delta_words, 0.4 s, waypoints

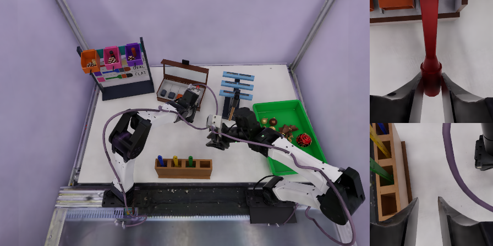R 75 790 354, -86 49 17, 17 -4 98, 28. L -6 926 547, 19 81 56, 94 1 -35, 25. Camera 973, -2 88 48, 100 3 0

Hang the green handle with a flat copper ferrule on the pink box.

R left 29 up 13 near 54 tipnear 3 ccw 5 tipright 12 open 1 L right 6 up 37 away 11 tipaway 18 ccw 1 tipright 7 close 25
